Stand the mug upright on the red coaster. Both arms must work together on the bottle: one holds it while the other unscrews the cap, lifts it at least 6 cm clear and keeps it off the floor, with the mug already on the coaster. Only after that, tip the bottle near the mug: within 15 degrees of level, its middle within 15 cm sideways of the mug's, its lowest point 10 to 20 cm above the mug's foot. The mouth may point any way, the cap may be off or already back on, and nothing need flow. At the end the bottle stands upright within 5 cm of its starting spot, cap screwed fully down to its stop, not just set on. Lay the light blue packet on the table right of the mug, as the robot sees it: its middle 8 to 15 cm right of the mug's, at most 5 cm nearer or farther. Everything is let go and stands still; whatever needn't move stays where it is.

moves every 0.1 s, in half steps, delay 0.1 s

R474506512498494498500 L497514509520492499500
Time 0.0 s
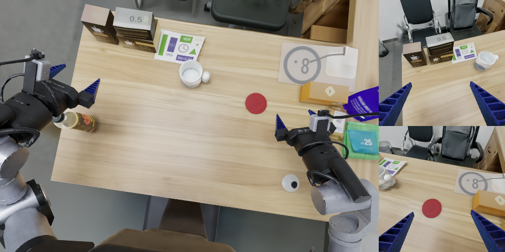C584 R582676281490556582599498514104e594650163 L424647304532557576592502460104e385652209

R447512523496490499500 L494528515538486500500
R422516533492484499500 L487542494547482502500
R411520539491480497500 L477536482556478505500
R406520544491480495500 L456526440552480506500
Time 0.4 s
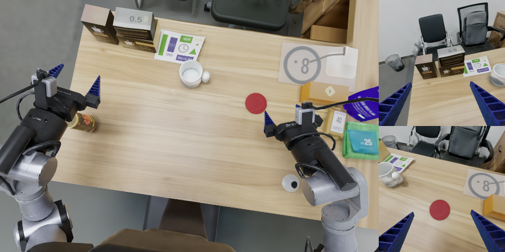C584 R571678286484560579598497522104e594651171 L421651306521531593596514474104e395664190

R405522540489480498500 L438516409545482505500
R406518542491480497500 L424508393529490501500
R406520542491480497500 L422510385514500498500e409342345
R404522542491480497500 L418518386504508499500e349256395
